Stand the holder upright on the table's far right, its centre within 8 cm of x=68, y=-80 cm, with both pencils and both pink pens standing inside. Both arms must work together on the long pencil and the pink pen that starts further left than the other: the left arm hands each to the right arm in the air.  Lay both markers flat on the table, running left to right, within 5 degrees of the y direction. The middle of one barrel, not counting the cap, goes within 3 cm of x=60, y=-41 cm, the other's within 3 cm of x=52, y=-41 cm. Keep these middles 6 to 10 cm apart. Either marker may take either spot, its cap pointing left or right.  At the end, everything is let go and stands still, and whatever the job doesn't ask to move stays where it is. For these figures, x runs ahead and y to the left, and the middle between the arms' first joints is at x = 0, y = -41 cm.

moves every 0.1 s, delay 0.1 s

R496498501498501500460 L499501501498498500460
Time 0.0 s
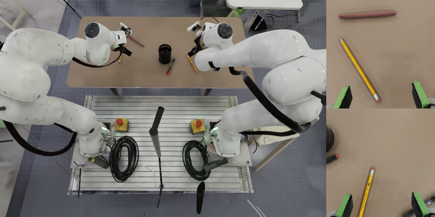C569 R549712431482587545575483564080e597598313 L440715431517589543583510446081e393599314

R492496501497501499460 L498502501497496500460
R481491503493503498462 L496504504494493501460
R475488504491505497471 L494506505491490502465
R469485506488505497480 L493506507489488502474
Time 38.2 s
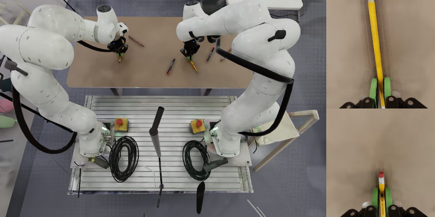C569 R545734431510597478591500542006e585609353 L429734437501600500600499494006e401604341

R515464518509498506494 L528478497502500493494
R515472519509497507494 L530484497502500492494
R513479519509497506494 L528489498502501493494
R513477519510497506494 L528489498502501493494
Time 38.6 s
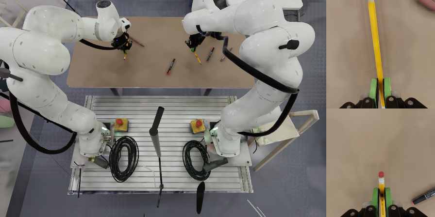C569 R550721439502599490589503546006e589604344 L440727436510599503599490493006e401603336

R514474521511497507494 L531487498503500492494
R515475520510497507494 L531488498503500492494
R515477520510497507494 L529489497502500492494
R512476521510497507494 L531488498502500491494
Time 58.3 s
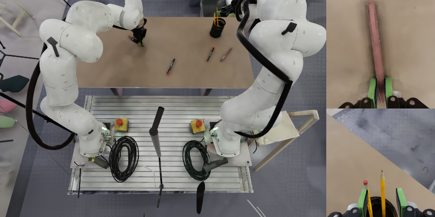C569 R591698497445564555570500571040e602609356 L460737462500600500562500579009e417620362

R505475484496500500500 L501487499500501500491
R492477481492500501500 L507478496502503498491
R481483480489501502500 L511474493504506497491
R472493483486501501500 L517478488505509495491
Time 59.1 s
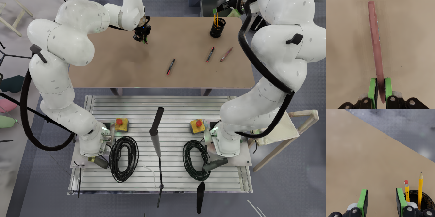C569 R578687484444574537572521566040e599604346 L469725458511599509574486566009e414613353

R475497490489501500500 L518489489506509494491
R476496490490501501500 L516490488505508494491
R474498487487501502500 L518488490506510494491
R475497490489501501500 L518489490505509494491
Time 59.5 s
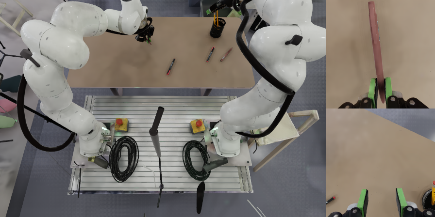C569 R567686478443578525572534561040e598604346 L477720453521597515581474553009e412610348

R474497493489501500500 L517489489506509494491
R473500488487501502500 L519488489506511493491
R476498491489501501500 L518489489505509494491
R476496492489501501500 L517489488505509494491
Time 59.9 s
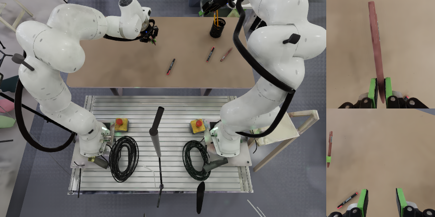C569 R556685473441580512572545553040e596605348 L485716449532593519585463538009e411607344

R472497488487501501500 L519488490507510493491
R475498491489501501500 L518490489505508494491
R475498493489501501500 L518489489505509494491
R473498488487501502500 L519487490506511493491
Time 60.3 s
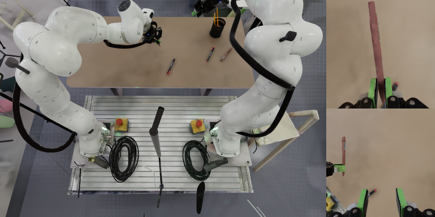C569 R545683468440580500572554543040e595606351 L493712445542588522586454523009e410606341

R475497491489500501500 L518488490505509493491
R474497492490501501500 L517489488505509494491
R472497489487502501500 L520487489507511494491
R475497491489501501500 L518488490505509494491
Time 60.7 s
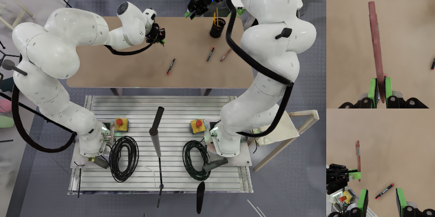C569 R534682463438577487572562531040e593608355 L501707441552582522583445506009e410605339

R475504493492500501500 L519488490505508494491
R476507491492501501500 L519486491505509494491
R476507492493501501500 L519486491505508494491
R482508496497500501500 L514489495503505496491
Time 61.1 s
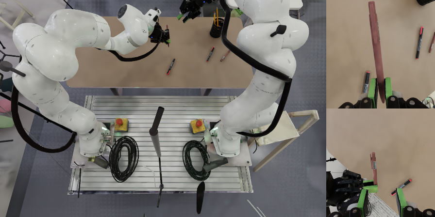C569 R523684458437574477571567522040e591611358 L509702436562576521579439491009e410605337

R489509498 L511490500502503497491
R490511497499500500500 L512489500501503498491
R490510497 L510492500501503498491
R492507499 L507494500
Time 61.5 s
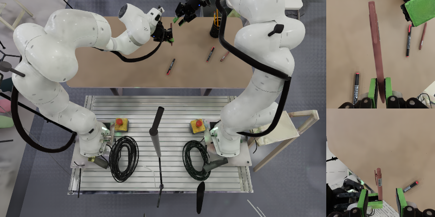C569 R518687456437573475570568520040e589612359 L513698436565573520576436485009e410605337

R495505500 L506495500
R495505500 L506495500
R494506500 L506494501500501500491
R494507499 L507494502
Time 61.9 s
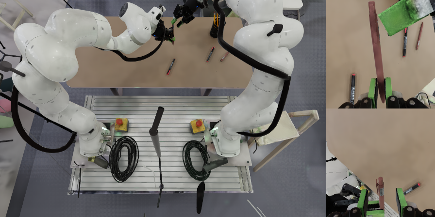C569 R516690456437573475571568520040e589612359 L515696436566572520575436484009e411605337

R495506499 L507494502
R497503500 L504497501
L502498500
hold
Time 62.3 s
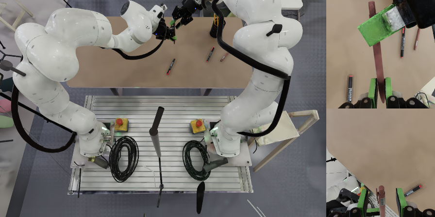C569 R515691455437573475571568520040e588612359 L516695436566572520575436483009e411605338

hold
hold
hold
hold
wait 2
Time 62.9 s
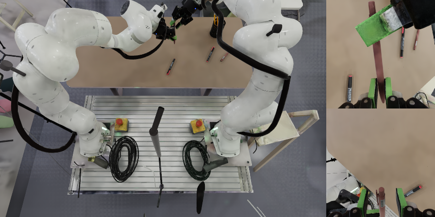C569 R514691455437573475571568520040e588612360 L517695436566572520575436483009e411605338

R500500500500501500460
R501500500500501500460
R501500500500500500463
R501499499500500500472
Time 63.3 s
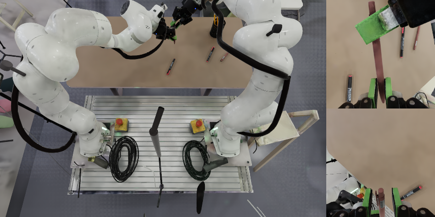C569 R515691456436573476571568520023e588612359 L517695436566572520575436483009e411605338

R500499499500500500481
R501500500500500500490
R501501500500500500491
R500501500500500500491
R500501500500500500491 L500500501500500500525
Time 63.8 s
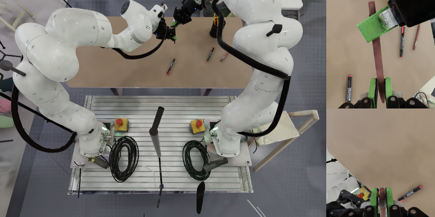C569 R515691455436573476571568520009e588612359 L517695436566572519575436483009e411605338

L500500501500500500525
L499500500500500500524
L500500499500500499515
R500499501 L496495498500500499506
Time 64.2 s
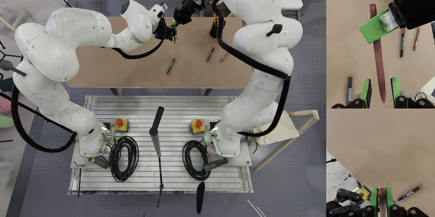C569 R515691455436573476571568520009e588612359 L516695436566572520575436484034e410605337

R501499501 L491490497
R508498504503500499491 L485486493500501502500
R515498508506499499491 L482487491499502504500
R524496512511499498491 L487497490499502507500
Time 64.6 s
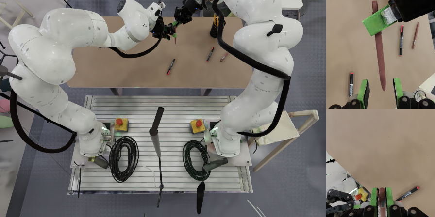C569 R518691458437575479571566523009e589611358 L512690434565574519576437482034e409603334

R530497514513499498491 L492507491499502508500
R522498510509499498491 L497509493499501507500
R521498510509499499491 L500511494499502507500
R525498515512498498491 L501514493498503509500
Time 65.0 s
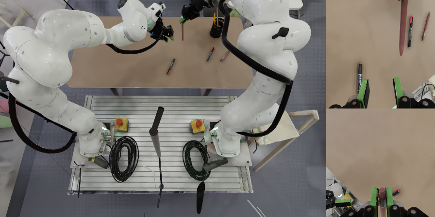C569 R527689463439578489572561534009e591609355 L510692431559579516581444481034e408603332

R527497513511499498491 L503515494498502508500
R527496510511499499491 L503514496499502508500
R526497515513499498491 L502515494499503509500
R525498513511500499491 L502514494498502508500
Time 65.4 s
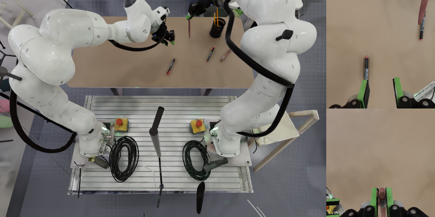C569 R538688469441581502572552545009e593607352 L511699428549586512586454479034e409604334

R525497512511499499491 L502513495499502508500
R527497515513498498491 L501515494499503509500
R525497512511499499491 L502514494499502508500
R524496511511499499491 L503513495498502508500
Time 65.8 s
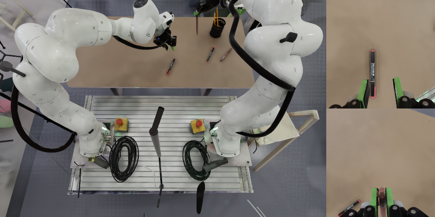C569 R551686476443580516573541555009e595606349 L512706425537592508591465476034e412605338

R527496515513499498491 L500515494498503509500
R525497513511500499491 L502513495499502508500
R524497512511499499491 L503514495499502508500
R527496515513498499491 L501516494499503510500
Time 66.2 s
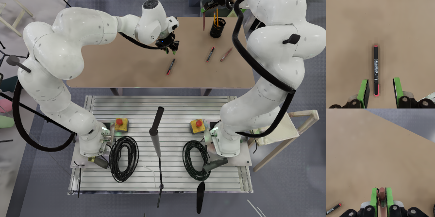C569 R561685483444578529572528563009e596605348 L512712422526596505593476473034e415607341

R525497513511499499491 L503513495499502509500
R525497512511499499491 L503513496499502508500
R524496514512499498491 L501514494499503508500
R524497514511499499491 L502513494499502508500
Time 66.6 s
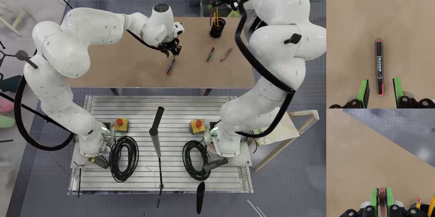C569 R571683488445574540572517568009e598605348 L513717420516599503594486470034e418610344

R520498511509499500491 L503511496499501507500
R515498510508499500491 L500508498499501505500
R511498508506499499491 L500506499499501504500
R510498506505500499491 L500505498500501503500
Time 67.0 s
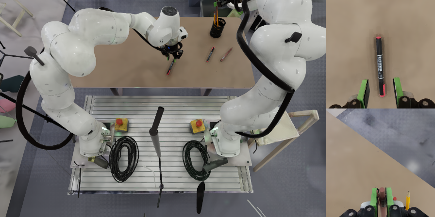C569 R579682492445569548571507570009e599605348 L513722418507600501594494468034e422612347

R508498506504500500491 L501504498500501503500
R506500504503500500491 L501504498
R506500504502499500491 L500504499499501502500
R505498504503499500491 L501503499500501503500
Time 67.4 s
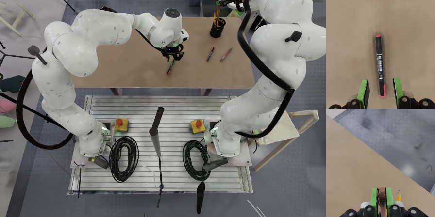C569 R582682494446567551571503571009e600605349 L513724417504600500594497466034e423613348

R506499505503500500491 L501503499
R505500504503500500491 L502503499500500502500
R502500502
hold
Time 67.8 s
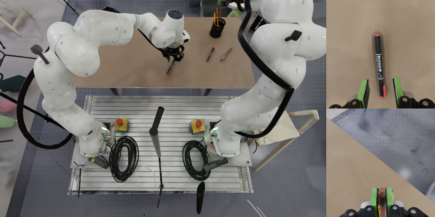C569 R584681496446565554570500571009e600606349 L514725416501600500594500466034e424614349

hold
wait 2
R501507499 L499506499
R503514498 L498512499500502500500
R505526496 L498521499
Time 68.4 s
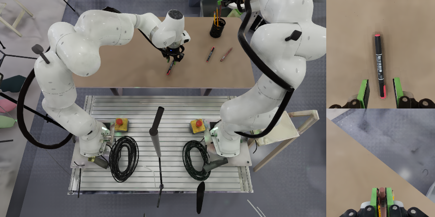C569 R585683495446565554570500571009e600606350 L513726416500600500594500465034e425615349

R506532495 L499525499500502500500
R505530495 L499522499
R504525496500500501491 L501513499
R503519497 L500506500
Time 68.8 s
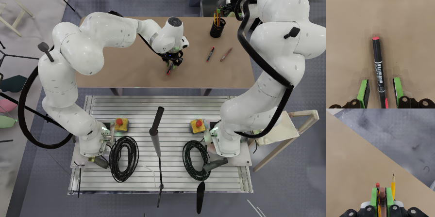C569 R587695493446565554570500571009e601607353 L513735416499600500593500463034e427617351

R503518497 L500504500
R503515498 L500505500
R502511498 L500504501
R501509498 L500503501
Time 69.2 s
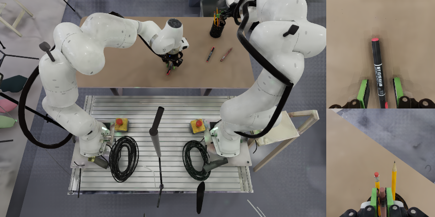C569 R589703492445564554570500571009e602608355 L513737416499600500593500463034e427617352

R501507499 L500502500
R501507500 L501502500
R501507500 L501502500
R501507499
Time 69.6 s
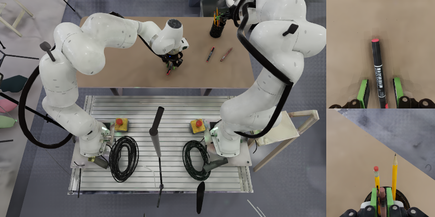C569 R589706491445564554570500571009e602609356 L513737416499600500593500463034e427617352

R501506499 L500502500
R501503500 L500502500
L500502500
L500502500
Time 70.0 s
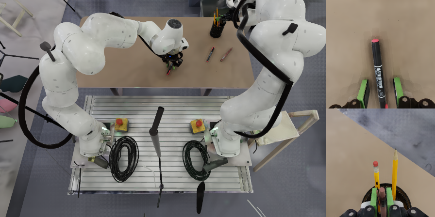C569 R589707491445564554570500571009e602609356 L513737416500600500593500463034e427618352

L500502500
L500502500
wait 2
L500502500
R500500500500500500525 L500500500500500500466
R500500500500500500525 L500499500500500500466
R500500499500500500524 L499499500499500500469
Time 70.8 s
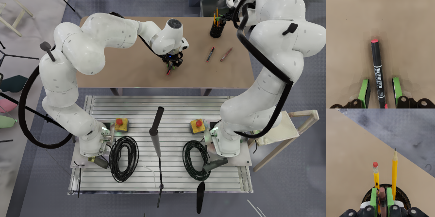C569 R589707491445564554570500571014e602609356 L513737416500600500593500463026e427618352

R500500499500500500516 L498500500499500500478
R503494497500500500507 L498500500499500500488
R505489494 L499499499500501500490
R510480487499501500500 L499494500500500500490
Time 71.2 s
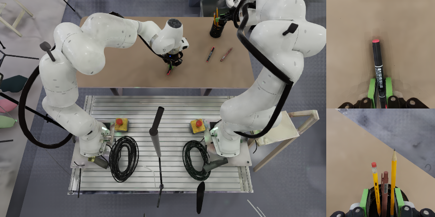C569 R590706491445564554570500571034e602609355 L513737416500600500593500463010e427617352

R513476483498501500500 L499488500500499500490
R513481482495504500500 L498482503500495500490
R510491484492507500500 L497479506499492500490
R506504486490509499500 L496486511499487500490
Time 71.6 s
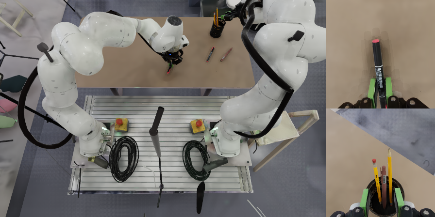C569 R595698485448566554574504567034e602605348 L513732417500600500595500468010e426616351

R505508488490510499500 L495492514499483500490
R505510488490510499500 L496498516500482500490
R506510488489510499500 L497499516500481500490
R506509489489510499500 L497498516500481500490
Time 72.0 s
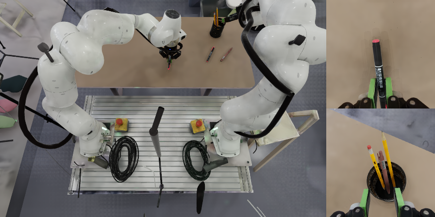C569 R598701481456574551583512554034e601604345 L510730423500600500600500492010e426617352

R506509489489511499500 L496497515500481500490
R506509488489511499500 L496497516500481500490
R505509487489510499500 L497499516499481500490
R505508488490510499500 L497499516499481500490
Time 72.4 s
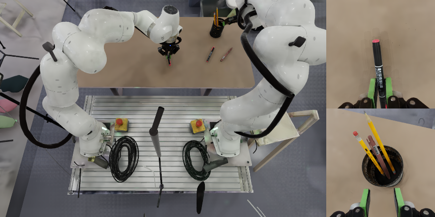C569 R600705477464582545591518538034e601603344 L508730430500600500598500521010e427618354

R506509488489511499500 L497498516500481500490
R506510488489511499500 L497497515500481500490
R506509488489510499500 L497497515500481500490
R506509488489510499500 L496498517500481500490
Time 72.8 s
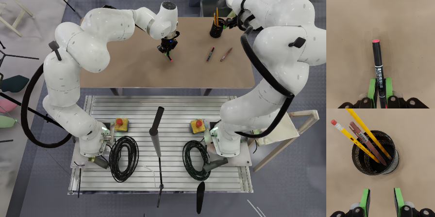C569 R603709472472589537595522520034e600603343 L506730437500600500587500548010e428621356

R506509489489511499500 L497498517500482500490
R505509490489511499500 L497498515499482500490
R506510490489510499500 L497498516499481500490
R507509490489510499500 L497498516500481500490
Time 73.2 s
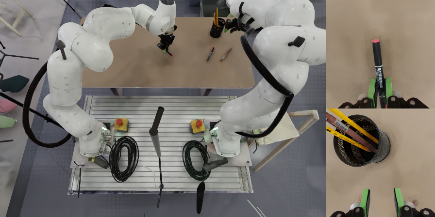C569 R605713467478594525597523499034e600603344 L503730445500600500568500574010e430624359

R506509490489511499500 L497498516500481500490
R506509489489511499500 L497498515500481500490
R506509489489510499500 L496498517499481499490
R507509490489510499500 L497498517500481499490
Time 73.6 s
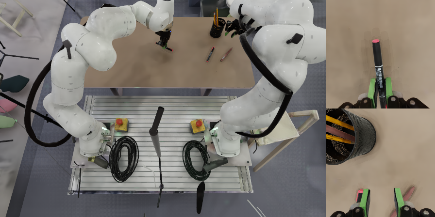C569 R607717463482597515596521482034e601604347 L501730451500600500547500588010e431626361

R506508490489510499500 L497498516500481500490
R505509490489511499500 L497497515500481500490
R506508489489511499500 L497497516499481500490
R507508489489510498500 L497502515499483500490
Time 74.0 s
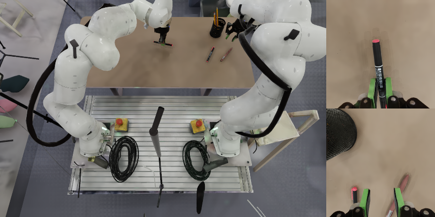C569 R609721459484599502592516464034e601606350 L499729458500600500520500598010e433630363

R506508490490510499500 L498507513499485500490
R503505495494506499500 L501505506500492499490
R504504495495505499500 L501504503500497499490
R504504493494506499500 L501505501500498499490
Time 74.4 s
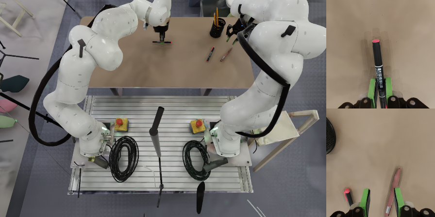C569 R611724456485599492587509451034e601608354 L498732463500600500502500600010e434634366

R504505492493506499500 L499509502500497500490
R503503497495504500500 L501506502
R502502497496503500500 L502502500
R503503495495505500500 L502500500
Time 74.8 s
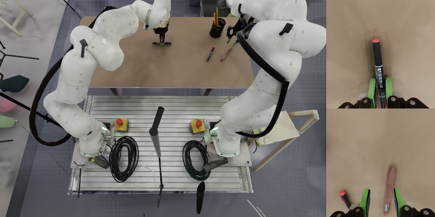C569 R612725454485598487583506445034e601609356 L498736463500600500500500600010e435635367

R504505493494506499500 L500503500
R503503497496503499500 L500502500
R502501498497502499500 L501500500
R502501496497503500500 L501499500
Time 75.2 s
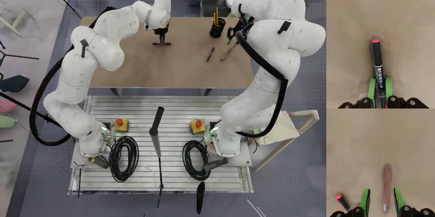C569 R613727452484597482580502440034e601610358 L498737463500600500500500600010e435636367

R502501497498502500500
hold
hold
hold
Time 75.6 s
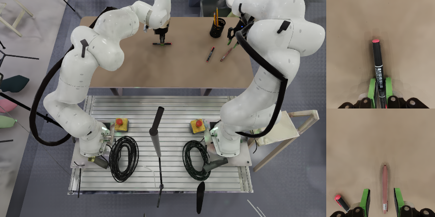C569 R614727452484597480579501438034e601611359 L498737463500600500500500600010e435636367

hold
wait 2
R500504497
R500509495499501500500
R501514495
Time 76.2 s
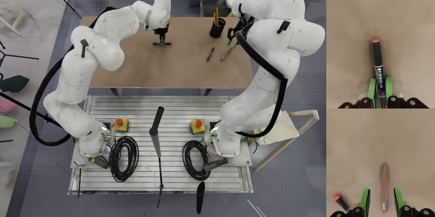C569 R614728451484597480578500438034e601611359 L498737463500600500500500600010e435636367

R501515498
R501513500
R500510500
R500507500
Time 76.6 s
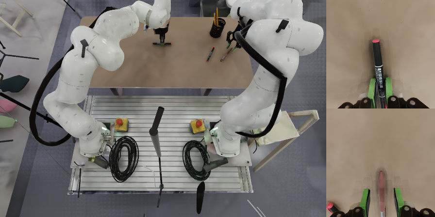C569 R614733450484596479578500437034e601612360 L498737463500600500500500600010e435636367

R500507500
R500508500
R500509501
R500507501
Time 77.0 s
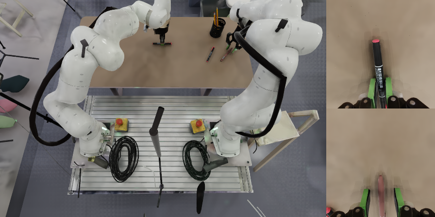C569 R614736449484596479578500437034e601612361 L498737463500600500500500600010e435636367

R500504501
hold
hold
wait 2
R500501500500500500466 L500500500500500500526
